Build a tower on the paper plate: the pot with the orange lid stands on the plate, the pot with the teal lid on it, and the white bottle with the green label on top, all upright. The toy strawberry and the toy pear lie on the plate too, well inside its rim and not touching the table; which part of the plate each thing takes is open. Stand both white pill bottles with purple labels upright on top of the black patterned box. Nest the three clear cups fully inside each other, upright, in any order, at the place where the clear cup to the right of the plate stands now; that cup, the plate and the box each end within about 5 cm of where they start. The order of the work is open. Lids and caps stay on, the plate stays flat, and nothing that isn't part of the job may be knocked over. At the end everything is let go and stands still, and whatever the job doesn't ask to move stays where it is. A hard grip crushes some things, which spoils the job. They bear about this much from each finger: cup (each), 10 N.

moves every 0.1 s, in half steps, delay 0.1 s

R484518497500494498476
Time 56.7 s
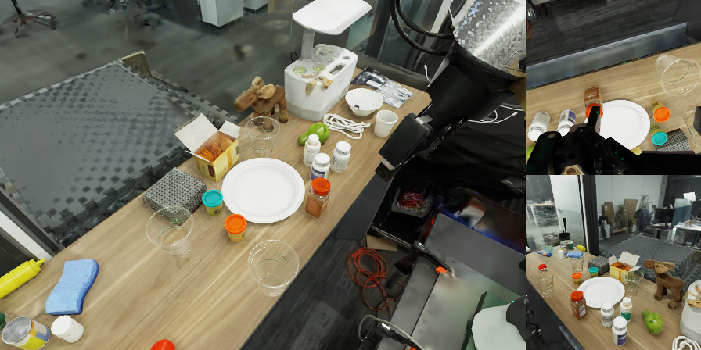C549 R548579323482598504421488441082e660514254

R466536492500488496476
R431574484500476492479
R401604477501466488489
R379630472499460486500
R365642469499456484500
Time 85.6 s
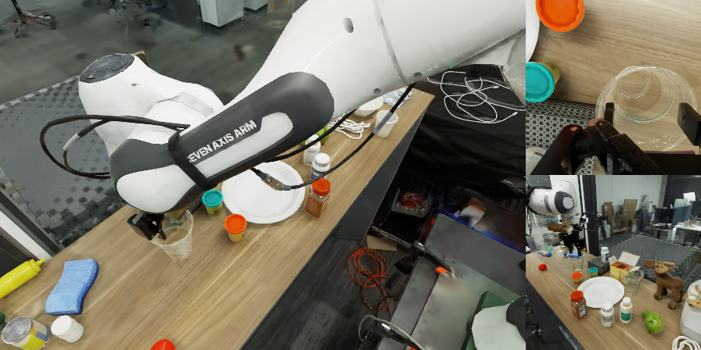C549 R454635334501600499458500409058e564527309

R492504504
R494504504
R494504504
R494504504
R496504504
R496502504
R496502504
R496500502
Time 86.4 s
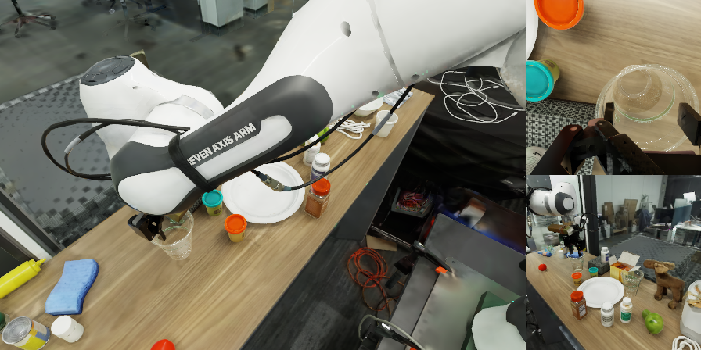C549 R454636334500600500459500409058e563527309

R496498502
R496498500
hold
hold
hold
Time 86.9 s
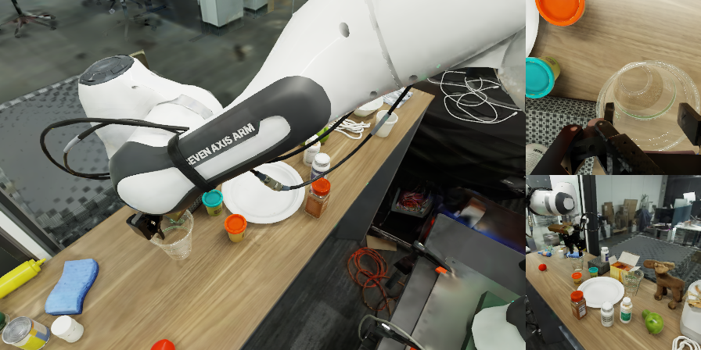C549 R453635335500600500459500409058e563528309

hold
R502512498
R502524498
R502528500
R500526500
R498518500
R498508502
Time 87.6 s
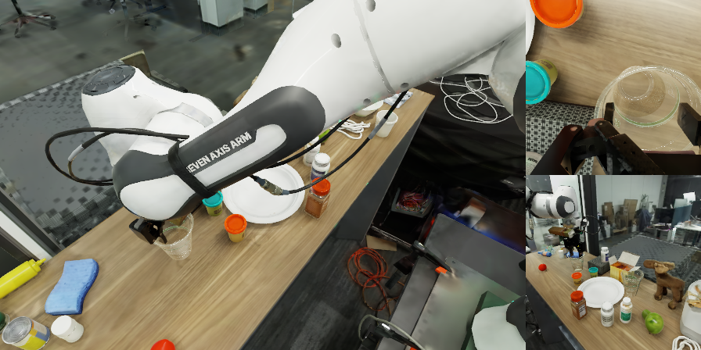C549 R454640334501600500459500409058e562529309

R498506502
R498508502
R498512502
R498514502
R500514502
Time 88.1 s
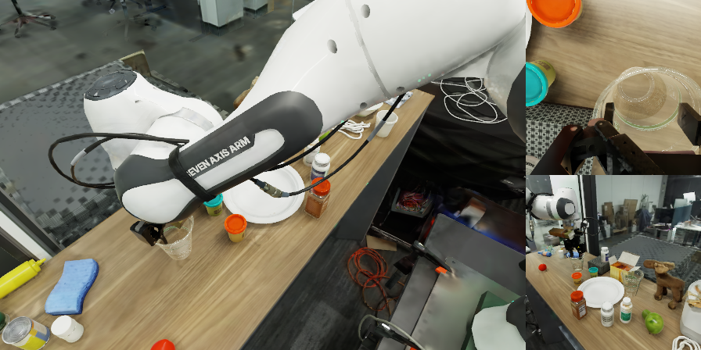C549 R454641334501600500459500409058e562530309

R500512502
R500510502
R502510502
R502510502
R502510502
R502508502
R502508502
R502508502
R502508502
R504508502
R504508500
R504508500
R504506500
R506506500
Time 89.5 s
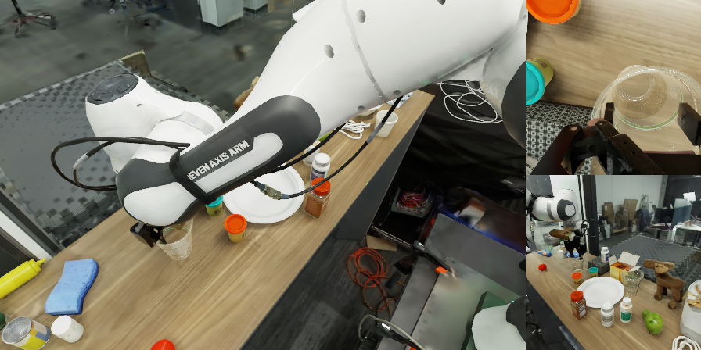C549 R453642334500600500459500409058e562529310

R506470502
R508432504
R521384525
R534338544
R560326579498512498500
R581334604496522498500
R600372623494528498500
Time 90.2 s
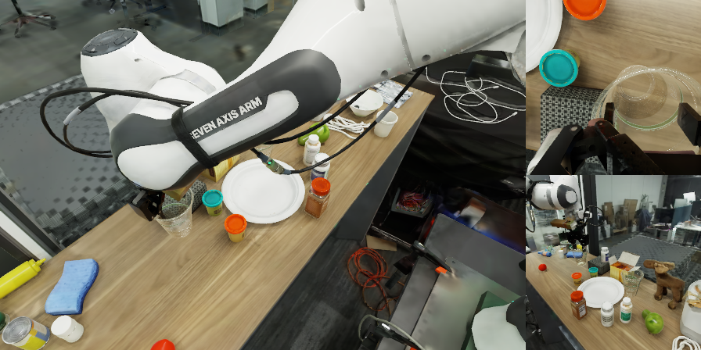C549 R457623346499600503454502411058e567524311

R609406630494530498500
R613432630492528498500
R614442626492528498500
R612442622492526498500
R608438622492526500500
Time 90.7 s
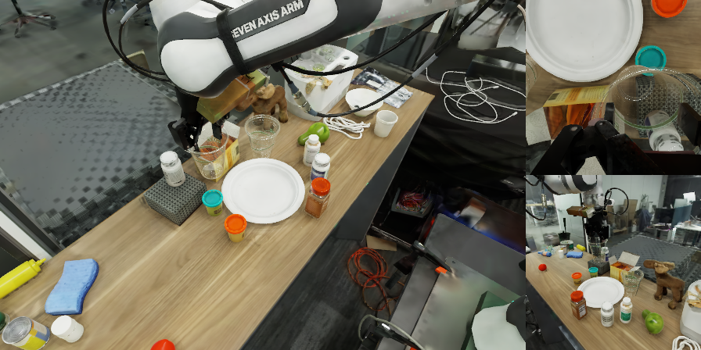C549 R475613376500600503436502423058e577519316

R606436620492526500500
R602432621492526500500
R596434621492528502500
R590436621492530502500
R564472587492520502500
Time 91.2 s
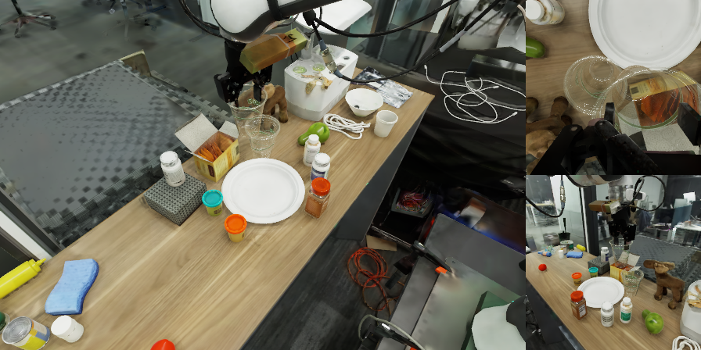C549 R496607404501600504422503438058e582518322

R539510558492510502500
R509520520492502502500
R492512500492498502500
R482492495494496504500
R480476495496496506500
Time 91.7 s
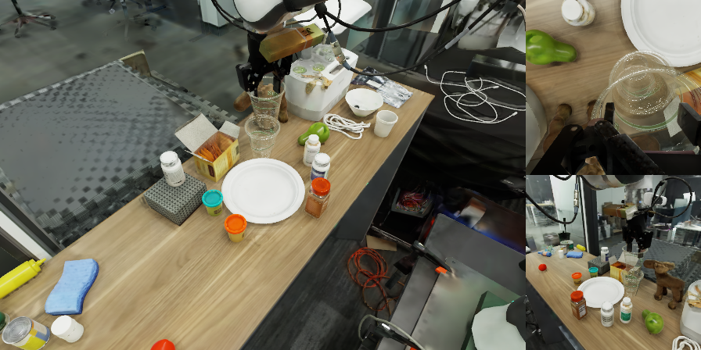C549 R503612412503600501418503443058e583520326

R482470493496496506500
R484470491496496506500
R488476491496498504500
R497484490
R501490490
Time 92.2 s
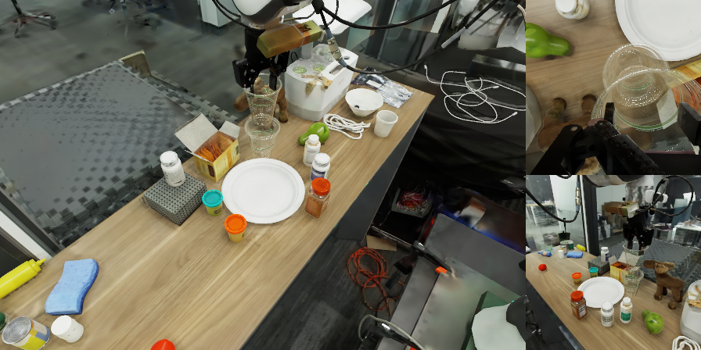C549 R500609412500600501419500442058e583521327

R504496492
R504500494
R504500496
hold
hold
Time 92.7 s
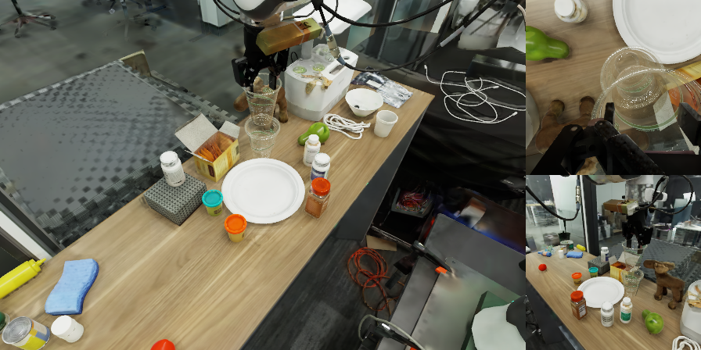C549 R500608411501600500419500442058e582521327

hold
R504538498
R506576498
R504610500
R500634504
R498630508
R496616508
R495584510
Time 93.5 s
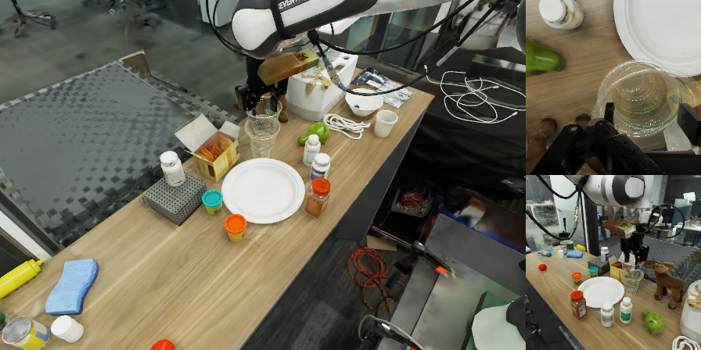C549 R501628410502600498419501442058e580524329

R495558510504500504500
R495532510504500504500
R496516508504500504500
R496508508504500504500
R496508508504500504500
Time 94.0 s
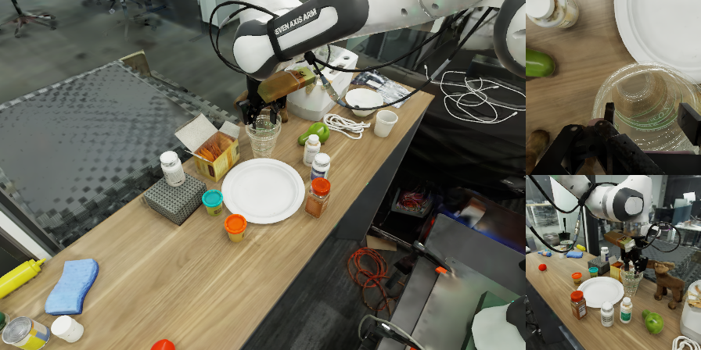C549 R501635410502600498419501442058e578527331

R498514508504500504500
R498520508504500504500
R498524504
R498526504
R498524504
R498520504
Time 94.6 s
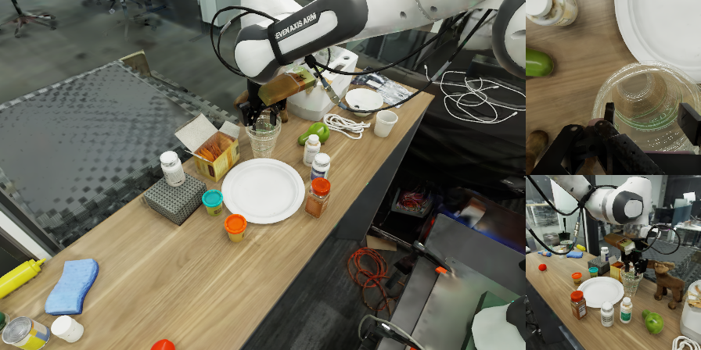C549 R501637411501600499419501442058e578527331

R498514504
R498512504
R498510504
R498510504
R498508504
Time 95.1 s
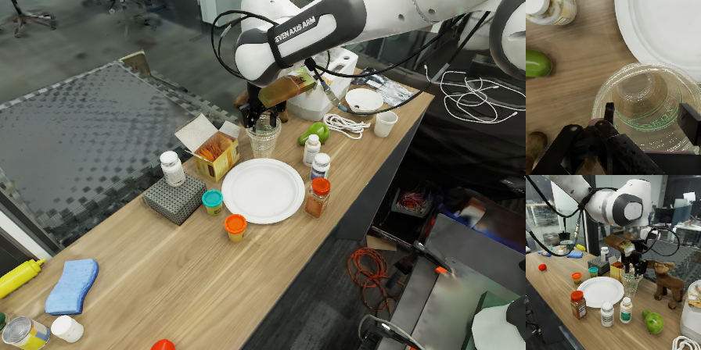C549 R501638411501600499419500442058e578528331

R498506502
hold
hold
hold
hold
R500502500500500500490
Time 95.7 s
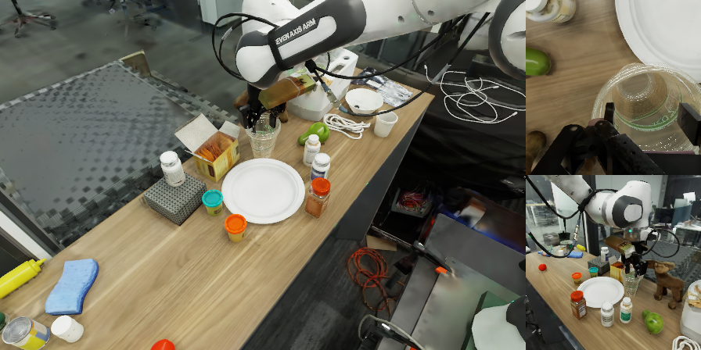C549 R501638411500600500419500442058e578528331

R500500500500500500490
R500500500500500500493
hold
R500464500
R500500500
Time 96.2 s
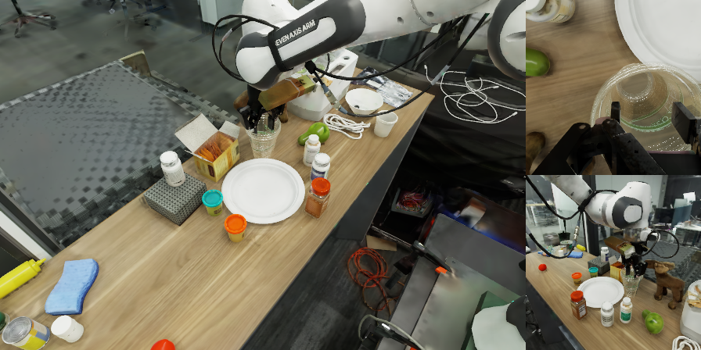C549 R501639411500600500419500442048e578528331

hold
R500504500
hold
R500466500
R502432502
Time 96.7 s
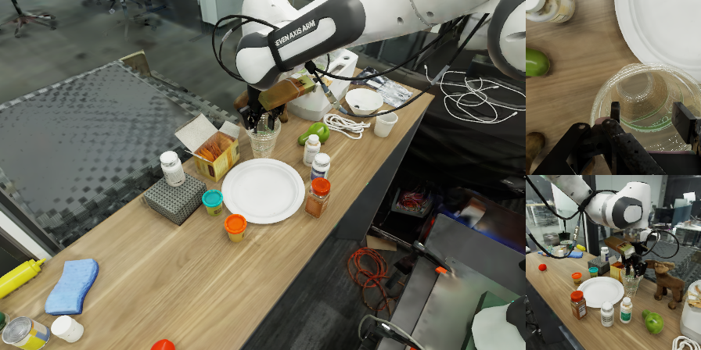C549 R501639411500600500419500442048e579527331

R514404507500508500500
R530386508498516498500
R553410513496544498500
R571444516496570496500
R589480521496586496522
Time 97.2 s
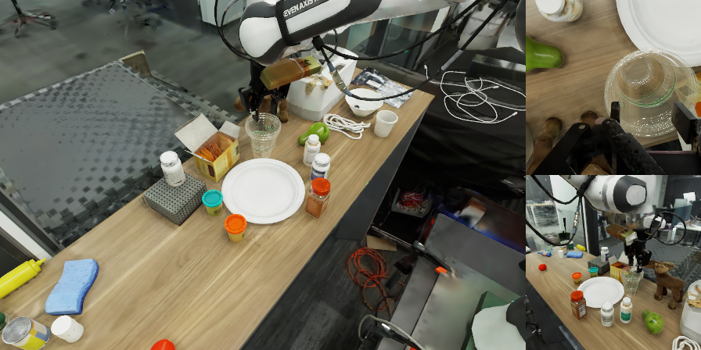C549 R504625415498600501411498454048e582523329

R599502519496594496522
R603510519496598496519
R601508521498600498511
R599504521500600498500
R597502521500602498500
